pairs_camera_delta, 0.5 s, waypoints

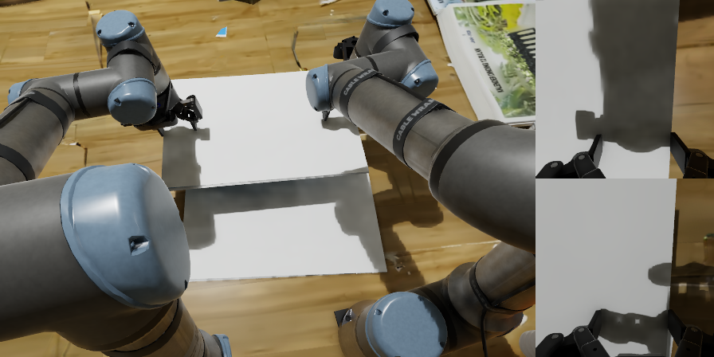R 184 -156 918, -13 47 88, 98 -4 17, 80. L -219 -119 892, 12 45 89, -99 16 5, 80. Camera 852, 1 -46 -89

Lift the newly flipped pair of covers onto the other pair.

R: position x=+6 y=+39 z=-5 rotation rx=-0.2 ry=-0.2 rz=+0.6 grip=-1 | L: position x=+10 y=+36 z=-2 rotation rx=+0.1 ry=+0.9 rz=+0.7
